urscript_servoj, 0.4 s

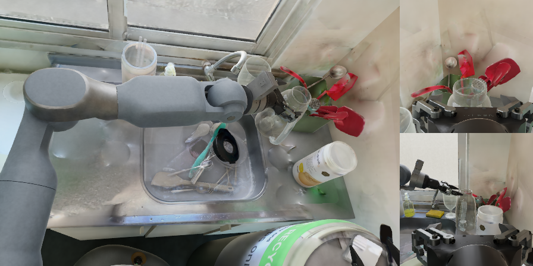R joints -121 54 121 120 65 -35 -55, 299 -452 278, 89 37 -26, 38 -92 0, 103. L joints 146 79 -116 -75 -98 16 -12, 672 -263 214, 58 -74 -34, -79 -61 0, 103. Camera 128 53 834, 46 -10 -88, 26 -94 24
servoj([-2.1170, 0.9424, 2.1109, 2.0957, 1.1418, -0.6024, -0.9681]) # right
rq_move(0) # right
servoj([2.5526, 1.3724, -2.0181, -1.3142, -1.7051, 0.2848, -0.2102]) # left
rq_move(0) # left

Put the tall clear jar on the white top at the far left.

servoj([2.5711, 1.4636, -2.0062, -1.1710, -1.6877, 0.2734, -0.1648]) # left
